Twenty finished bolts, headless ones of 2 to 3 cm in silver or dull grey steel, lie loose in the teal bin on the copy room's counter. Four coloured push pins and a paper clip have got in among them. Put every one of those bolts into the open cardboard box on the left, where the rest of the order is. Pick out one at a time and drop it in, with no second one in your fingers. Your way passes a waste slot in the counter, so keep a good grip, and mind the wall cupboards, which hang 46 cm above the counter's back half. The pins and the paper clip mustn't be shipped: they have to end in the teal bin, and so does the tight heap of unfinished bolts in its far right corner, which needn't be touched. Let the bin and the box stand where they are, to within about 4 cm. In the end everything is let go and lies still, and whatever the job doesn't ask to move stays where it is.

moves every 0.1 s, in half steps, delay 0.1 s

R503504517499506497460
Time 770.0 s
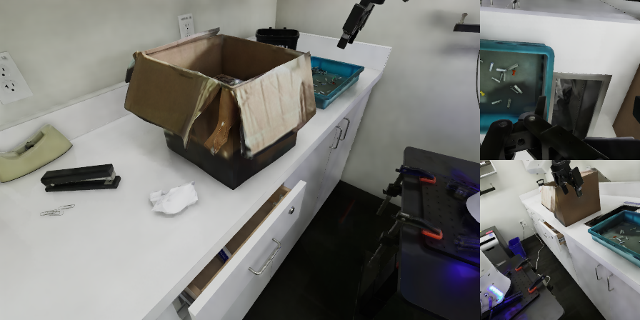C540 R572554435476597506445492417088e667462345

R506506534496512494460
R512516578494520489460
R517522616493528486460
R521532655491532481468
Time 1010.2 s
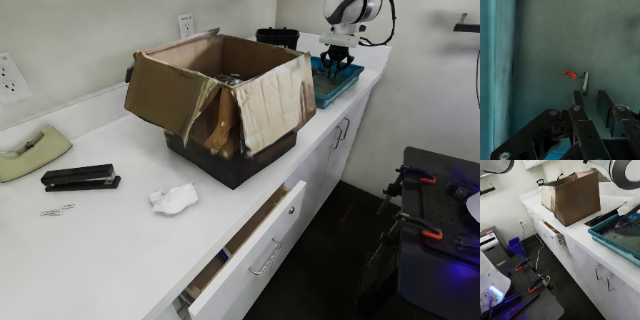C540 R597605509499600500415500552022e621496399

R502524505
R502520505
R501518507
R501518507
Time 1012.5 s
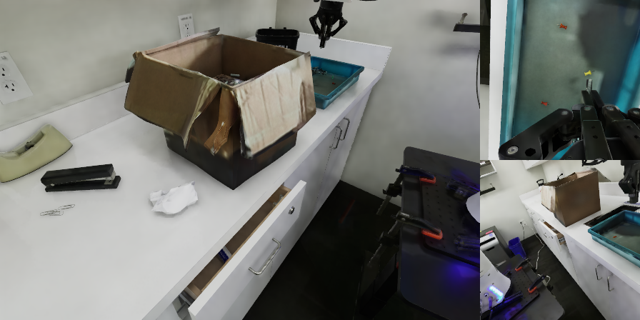C540 R572565487498600501414498550005e624478379

R429400357498506495495
R426408356498506495495
R423414357498506495495
R421422356500508496495
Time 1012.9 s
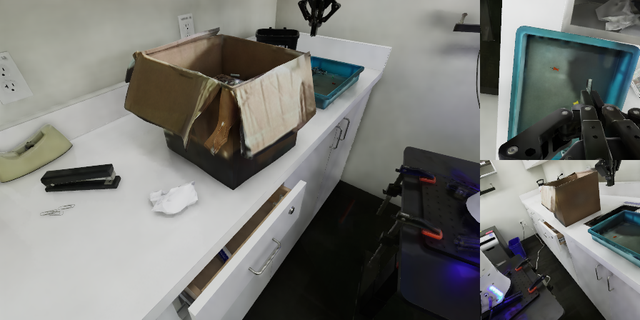C540 R557551467498600500413498550005e627472369

R419426357500508496495
R418434358500508496495
R416438362501508494495
R413446365503508493495
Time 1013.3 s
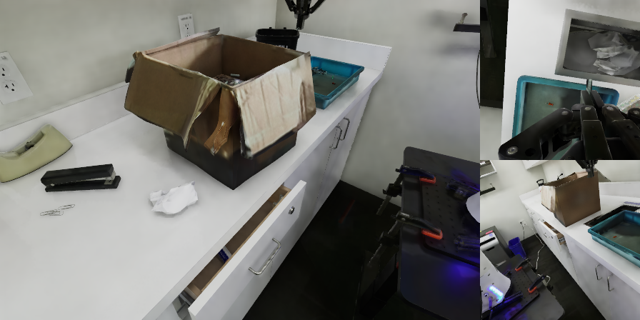C540 R540542446497600499413498550005e628469363

R408452370503508493495
R406464371503508493495
R402472373503508493495
R401490381503508493495
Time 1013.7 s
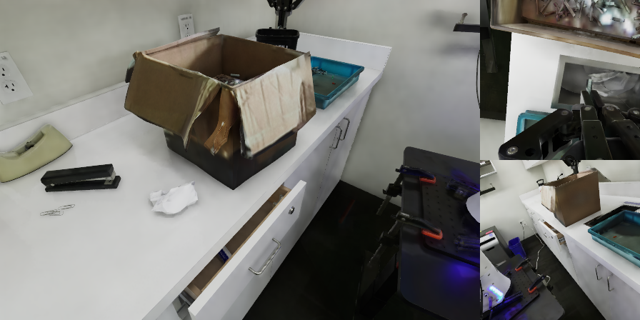C540 R524537423497600498413498550005e625469358

R398506387506508492495
R409520405506508492495
R421526419505508494495
R443524447505508494495
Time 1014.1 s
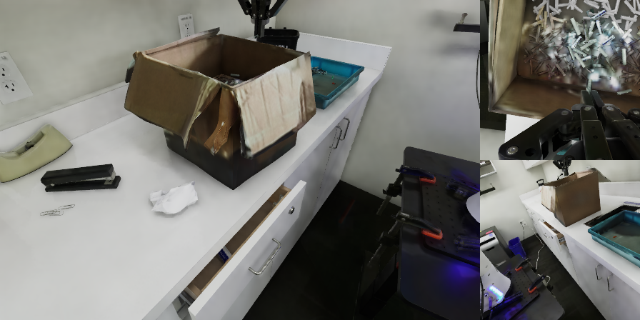C540 R508539404498600498413499550005e619472355

R460518468504508495495
R478506490504508495495
R488496501503508497495
R495488506503508497495
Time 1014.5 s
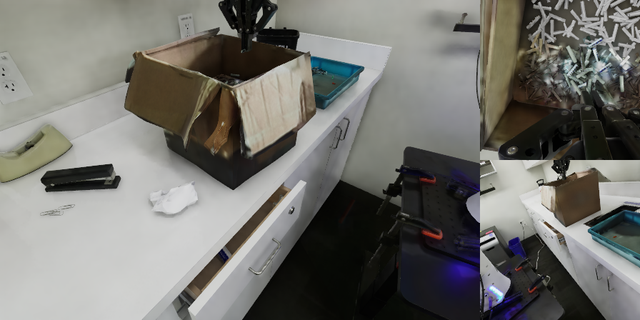C540 R502543398499600498413500550005e614475354

R497486505503508499495
R500488504503508497495
R503490503503508497495
R505492504503506497495
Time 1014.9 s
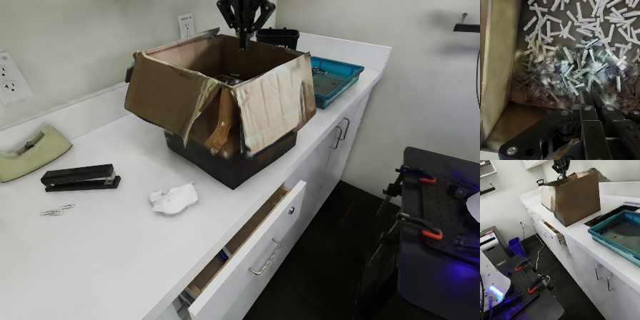C540 R501542398499600499414500551005e613475354

R505494504
R505498504
R503500503
hold
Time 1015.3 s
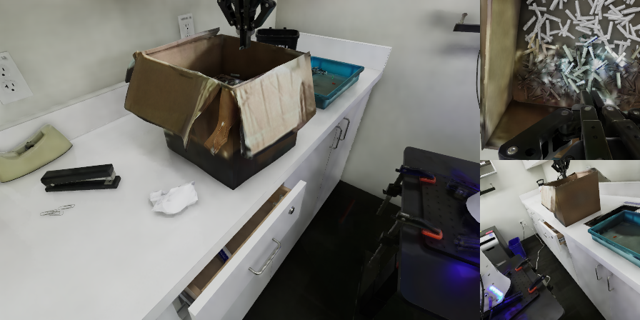C540 R502541398500600499415500553005e613475354

hold
hold
hold
hold
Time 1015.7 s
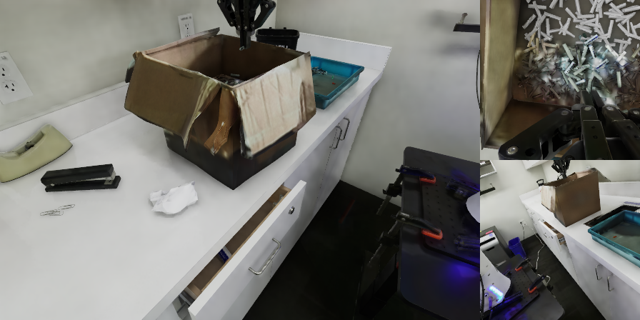C540 R502542398500600500415500553005e613475354

hold
R500498500500500500525
R500498500500500500525
R503482499500500500540
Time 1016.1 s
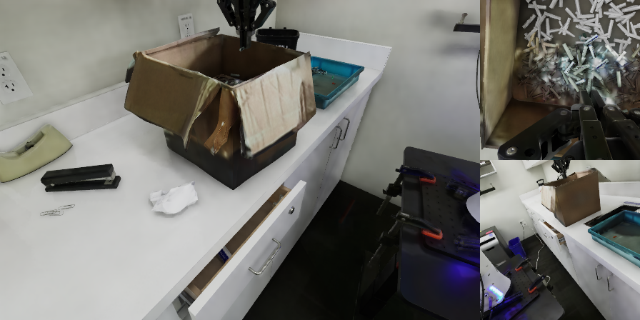C540 R502542398500600500415500553011e613475354

R503468497498500499540
R519434482498500499540
R535406468499500502540
R555406448499500502540
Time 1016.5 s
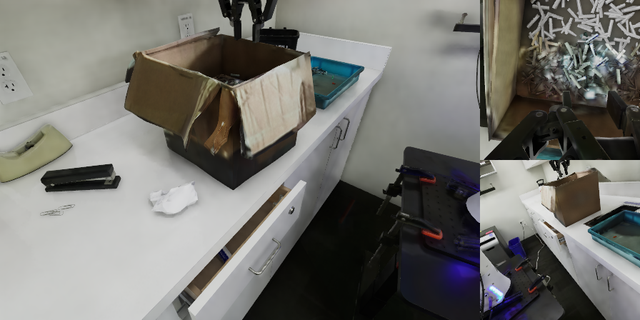C540 R503537398501600500415501553047e614475353

R575416433499500502536
R574444435499500502528
R570474444497500501519
R553498463497500501510
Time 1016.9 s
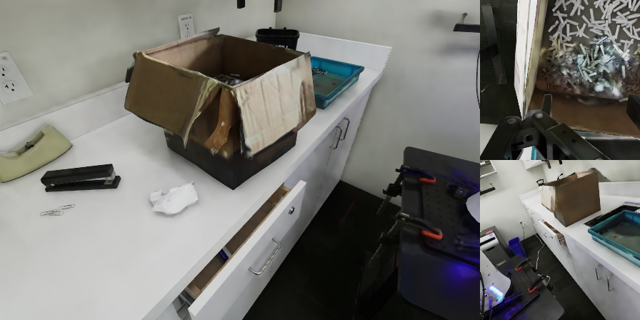C540 R509524390500600501415500553083e620471351

R538510476
R525514485
R517512488
R512508488
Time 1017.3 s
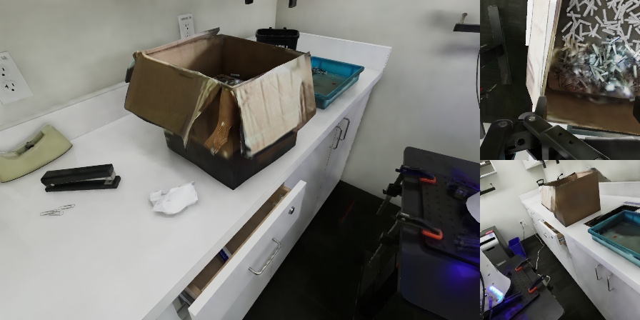C540 R513523388501600500415501553088e625468350

R511506490
R510506493
R506506496
R502506501
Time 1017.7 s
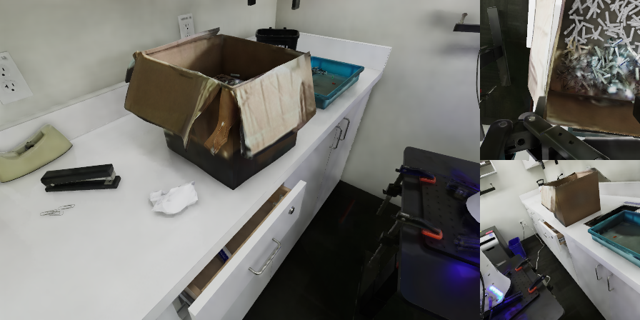C540 R515523386500600500415500553088e628467350

R498504504
R496502505
R496500505
R496498505
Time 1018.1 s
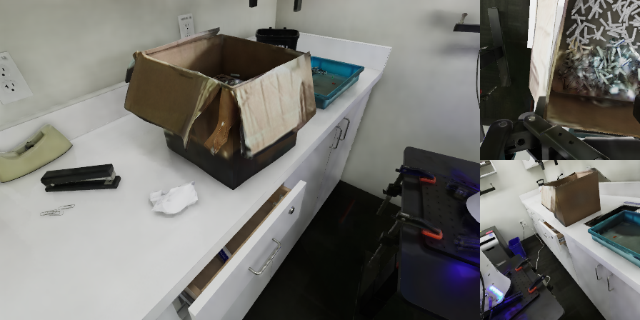C540 R515524386500600500415500553088e629467350

R497498503
R495498502
R495498502
R496498500
R495498502
R495498502
R495498502
R497500503
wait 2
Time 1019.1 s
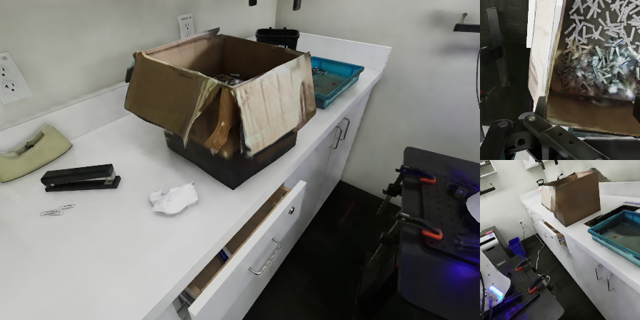C540 R515524387499600500415499553088e629467350

hold
hold
hold
hold
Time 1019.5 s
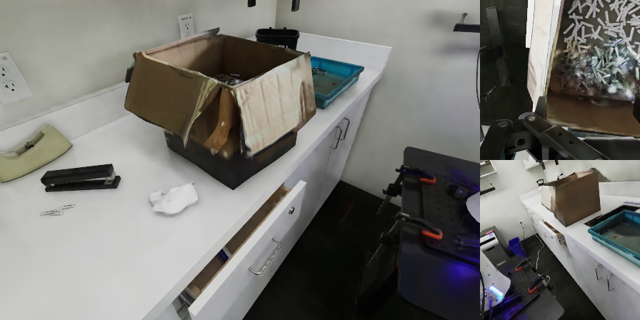C540 R514524387499600500415499553088e628467350

hold
hold
hold
hold
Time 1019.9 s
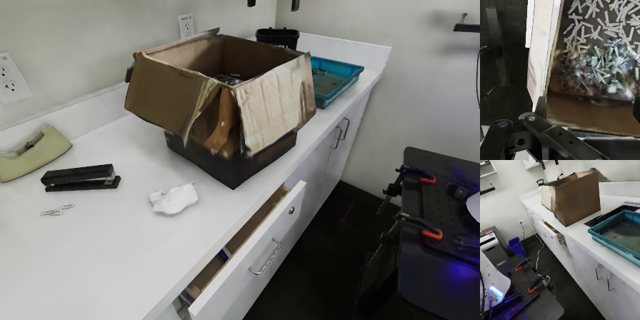C540 R514524387499600500415499553088e628467350

done
